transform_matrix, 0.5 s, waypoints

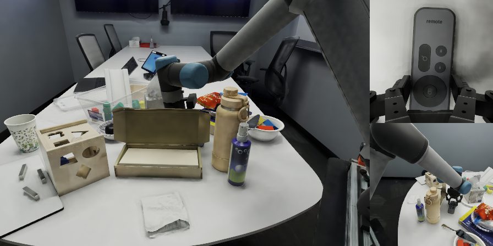R 623 -56 21, -17 -9 -98, -44 90 -1, 47. Camera 192 551 437, 51 -75 -43, -82 -57 2
matrix: -0.882 -0.442 -0.165 0.623 -0.433 0.897 -0.090 -0.056 0.188 -0.008 -0.982 0.021; gripper: 0.047

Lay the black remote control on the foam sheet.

matrix: -0.882 -0.442 -0.167 0.634 -0.433 0.897 -0.089 -0.072 0.189 -0.007 -0.982 0.097; gripper: 0.007
